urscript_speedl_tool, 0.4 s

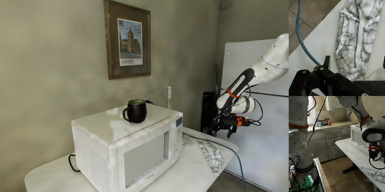R 478 493 911, -9 99 13, -100 -10 1, 88. Camera 628, 0 23 97, 100 2 0

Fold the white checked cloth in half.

speedl(in_tool([0.118, 0.052, -0.167, 0.00, -0.01, 0.01]), a=5)
rq_move(1)
